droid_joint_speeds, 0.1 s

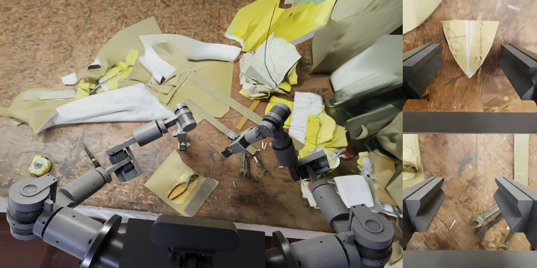R joints 150 -88 -104 -98 38 129 5, 398 -106 204, 19 24 -95, 79 -61 0, 51. L joints 32 102 -51 -54 -32 99 -154, 477 109 18, 0 0 -100, 100 9 0, 59. Camera -42 -5 1257, 42 2 -91, 10 -100 2

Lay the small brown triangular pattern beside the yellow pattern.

[0.00, 0.00, 0.00, 0.00, 0.00, 0.00, 0.00, 0.31, -0.01, 0.00, 0.00, 0.03, 0.00, -0.02, 0.01, 0.18]
